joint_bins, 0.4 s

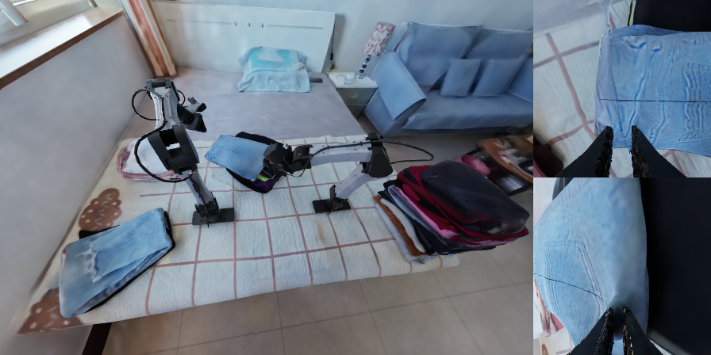R joints 72 86 62 -26 31 100, 199 36 177, 66 37 -66, -36 -62 -70, 9. L joints 15 101 109 -87 27 38, 353 329 263, 29 -39 -87, -47 -85 23, 16. Camera -272 124 758, 54 -12 -83, -12 -99 6

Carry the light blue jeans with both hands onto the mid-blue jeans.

128 129 126 131 128 127 8 151 159 123 125 169 141 54
